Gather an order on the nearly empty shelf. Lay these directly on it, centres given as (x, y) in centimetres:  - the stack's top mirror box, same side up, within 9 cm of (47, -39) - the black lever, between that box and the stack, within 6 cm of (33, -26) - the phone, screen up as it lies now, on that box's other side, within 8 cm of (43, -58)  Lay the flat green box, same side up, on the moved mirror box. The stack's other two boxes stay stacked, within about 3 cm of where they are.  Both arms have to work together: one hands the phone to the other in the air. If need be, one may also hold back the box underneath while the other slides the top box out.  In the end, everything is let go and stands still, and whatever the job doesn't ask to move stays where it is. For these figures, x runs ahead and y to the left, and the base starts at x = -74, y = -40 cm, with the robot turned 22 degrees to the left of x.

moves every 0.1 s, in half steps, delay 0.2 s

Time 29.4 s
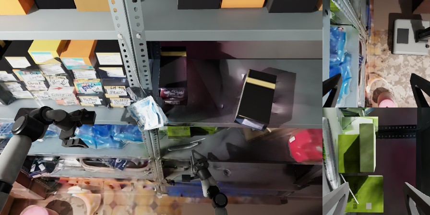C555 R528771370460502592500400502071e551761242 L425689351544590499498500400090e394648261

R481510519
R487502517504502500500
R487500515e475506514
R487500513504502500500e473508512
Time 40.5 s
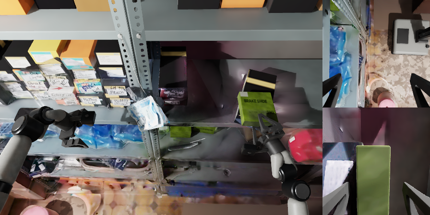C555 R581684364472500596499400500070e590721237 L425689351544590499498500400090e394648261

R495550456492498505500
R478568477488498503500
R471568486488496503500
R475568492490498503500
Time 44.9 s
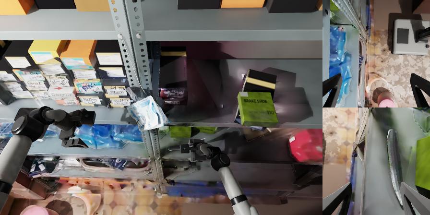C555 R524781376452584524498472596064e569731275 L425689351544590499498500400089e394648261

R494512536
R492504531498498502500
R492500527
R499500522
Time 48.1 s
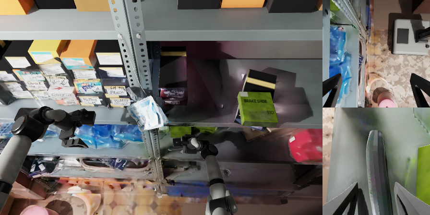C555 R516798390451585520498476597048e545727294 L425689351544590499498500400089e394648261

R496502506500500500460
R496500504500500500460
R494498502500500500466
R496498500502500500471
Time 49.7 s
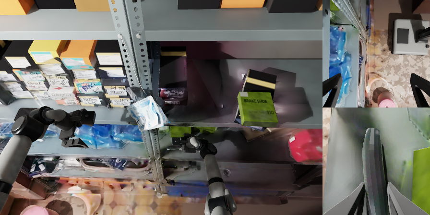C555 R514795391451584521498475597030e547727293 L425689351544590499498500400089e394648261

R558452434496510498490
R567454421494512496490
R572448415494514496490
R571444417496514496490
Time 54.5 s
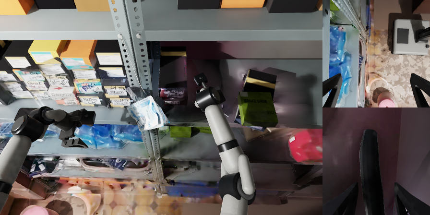C555 R542703400503585552591476535047e547671297 L425689351544590499498500400089e394648261

hold
hold
hold
hold
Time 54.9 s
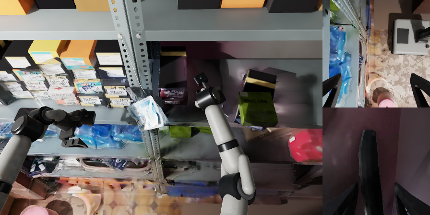C555 R542703400503585552591476535047e547670297 L425689351544590499498500400089e394648261

R487458493502498500500
R477416488
R479416481514488497500
R478446477522478495500
R502496470522474497500
R530520470520478497500e605536449
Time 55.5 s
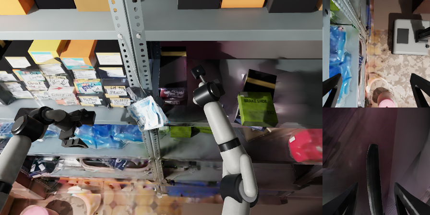C555 R536688398498581559587472540047e549665294 L425689351544590499498500400089e394648261

R522512470524474496500e594524440
R514502471526474494500
R508500471526472494500
R512506471526474496500
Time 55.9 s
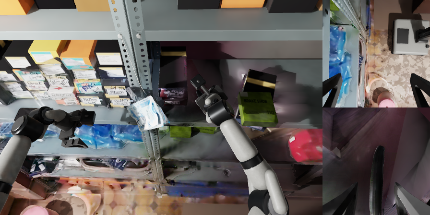C555 R536687393487570570577462551047e568672285 L425689351544590499498500400089e394648261

R510506469524472496500
R508504469524472496500
R508504469524472496500
R506506470524472496500
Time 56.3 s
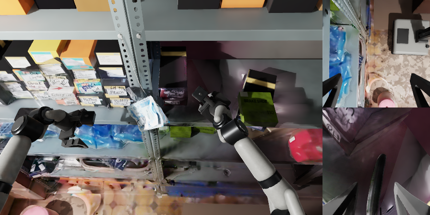C555 R536685387473555579564449558047e580675272 L425689351544590499498500400089e394648261

R508508469524472496500
R506508472524472494500
R506506472524472494500
R502506470524472496500
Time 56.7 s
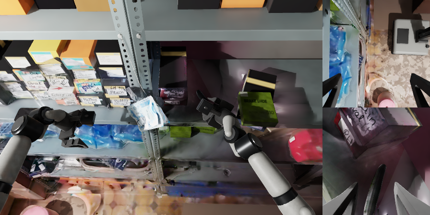C555 R536683382456540581550436559047e587676261 L425689351544590499498500400089e394648261

R504506470524472496500
R502508470524472494500
R502510470526472496500
R504514470524472496500
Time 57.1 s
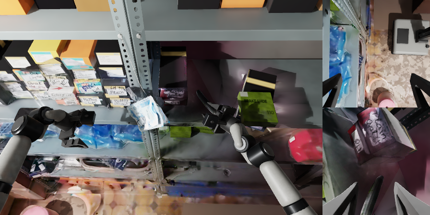C555 R535682376440527575535424555047e589676254 L425689351544590499498500400089e394648261

R502520464524472496500
R499522460526472498500
R499530456526474498500
R499538454524474498500
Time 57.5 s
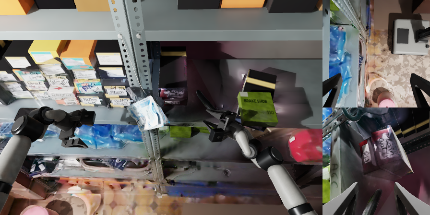C555 R533683368425516564520413545047e591678253 L425689351544590499498500400089e394648261

R495544448524472498500
R492546446526472500500
R494534466514484503500
R494536468512486503500
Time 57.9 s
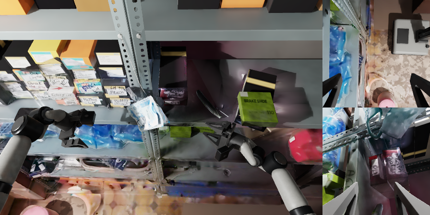C555 R532690357413508549509405531047e592683253 L425689351544590499498500400089e394648261

R491538454518480501500
R491540456516480501500
R493546458514482501500
R491540456518482503500
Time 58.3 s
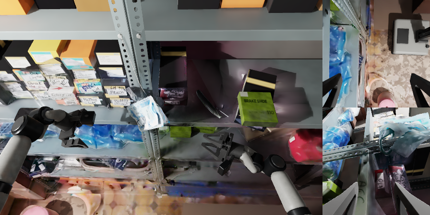C555 R530697349407504538504402520047e592688253 L425689351544590499498500400089e394648261

R489542457514482503500
R490530471506488504500
R492516476506490504500e502542494
R492514476508490503500e500548494
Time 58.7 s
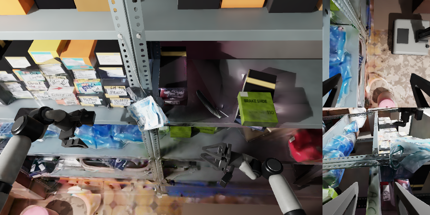C555 R530706341404502527500401510047e593696253 L425689351544590499498500400089e394648261

R490526475506490502500
R490530477502492502500
R495510482504494504500
R495506486506494504500e496534496
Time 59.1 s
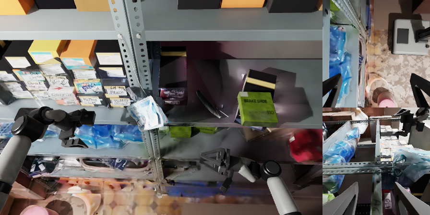C555 R529709337402502521499400505047e592702253 L425689351544590499498500400089e394648261

R495508486504494504500e494540498
R493516486502494502500
R495512486502494504500
R497506490
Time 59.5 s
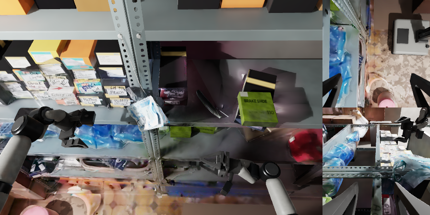C555 R528711334401501517499400501047e592707252 L425689351544590499498500400089e394648261

R498504496
hold
hold
hold
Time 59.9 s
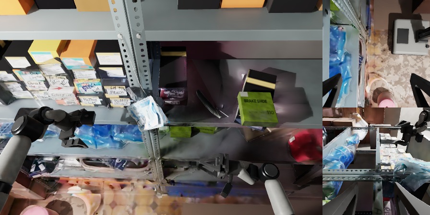C555 R528712333401501515499400500047e591710252 L425689351544590499498500400089e394648261

hold
B501504500
B502509500
B503514500
B504517500
B505518500
B505519500
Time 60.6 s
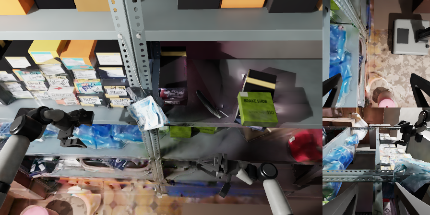C555 R526712333401500515500400500047e590710253 L423689352544590499498500400089e392648261

B505519500
B505519500
B505519500
B505519500
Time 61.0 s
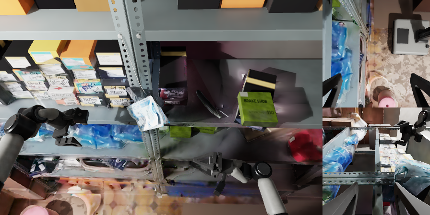C555 R521712334401500515500400500047e585710254 L419689353544590499498500400089e388648263

B505518500
B505518500
B505518501
B505519501
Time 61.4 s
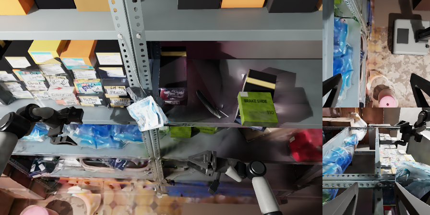C555 R516712336401500515500400500047e580710255 L414689354544590499498500400089e383648264

B505519500
B505519500
B505519500
B505519500
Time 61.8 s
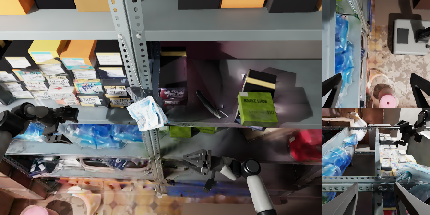C555 R512712337401500515500400500047e575710256 L409689355544590499498500400089e378648265

B505519500
B505519500
B505518500
B505518500
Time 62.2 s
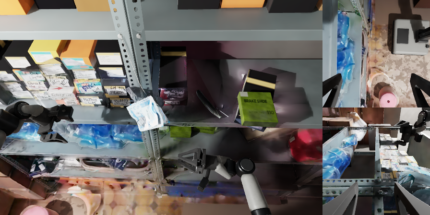C555 R507712338401500515500400500047e571710258 L404689357544590499498500400089e374648266

B505518500
B504519500
B504519500
B504519500
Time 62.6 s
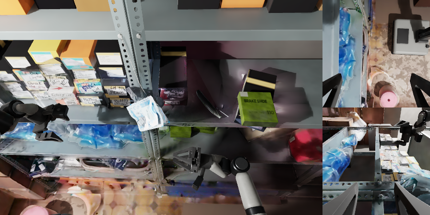C555 R502712340401500515500400500047e566710259 L400689358544590499498500400089e369648268

B505519500
B505518500
B505518500
B505518500
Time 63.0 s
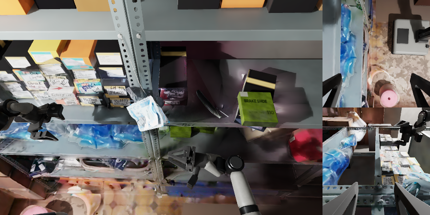C555 R497712341401500515500400500047e561710260 L395689359544590499498500400089e364648269

B505519500
B505519500
B505519500
B505519500
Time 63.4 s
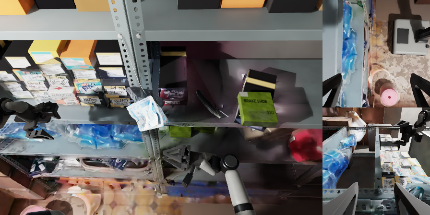C555 R493712342401500515500400500047e557710261 L390689361544590499498500400089e360648270

B505519500
B505519501
B505519500
B505518500
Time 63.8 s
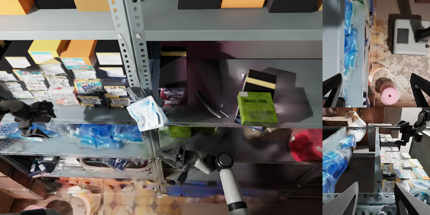C555 R488712343401500515500400500047e552710263 L386689362544590499498500400089e355648272

B505518500
B505518500
B505519500
B505519500
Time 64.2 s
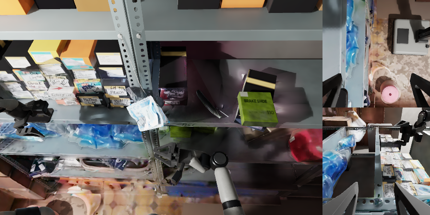C555 R483712345401500515500400500047e547710264 L381689363544590499498500400089e350648273

B505519500
B505519500
B505518500
B504519501
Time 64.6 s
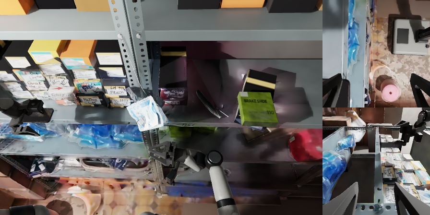C555 R479712346401500515500400500047e542710265 L376689364544590499498500400089e345648274

B504518500
B504519500
B505519500
B505519500
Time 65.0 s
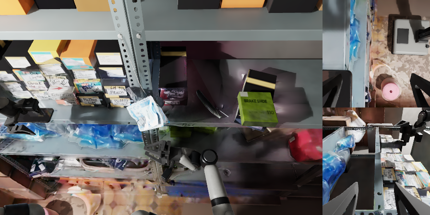C555 R474712347401500515500400500047e538710267 L372689366544590499498500400089e341648275

B505519500
B505519500
B505518500
B505518500
